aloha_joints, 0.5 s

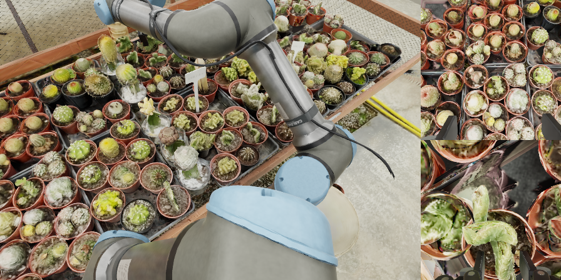R joints -81 -144 -47 -71 86 125, 875 -293 120, 12 -6 -99, -88 45 -14, 41. L joints -45 -54 -110 -85 72 41, 375 336 449, 48 1 -88, 0 -100 -1, 88. Camera -74 52 789, 45 -33 -83, -59 -81 0
[-0.793, -0.947, -1.914, -1.484, 1.263, 0.712, 1.00, -1.417, -2.511, -0.818, -1.244, 1.496, 2.187, 0.46]

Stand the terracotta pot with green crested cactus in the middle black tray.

[-0.793, -0.947, -1.914, -1.484, 1.263, 0.712, 1.00, -1.419, -2.504, -0.807, -1.262, 1.496, 2.183, 0.00]
